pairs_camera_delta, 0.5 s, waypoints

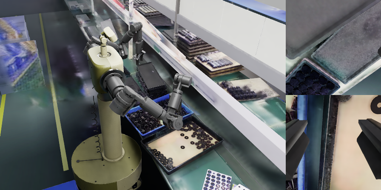R 219 173 1812, 1 83 56, 64 42 -64, 47. L -30 -288 2301, 0 84 53, -37 50 -78, 78. Camera 1267, 0 -83 -56

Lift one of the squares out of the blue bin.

R: position x=-75 y=-73 z=+124 rotation rx=+1.1 ry=-17.8 rz=-11.5 grip=+1 | L: rotation rx=+0.0 ry=+0.0 rz=+0.1
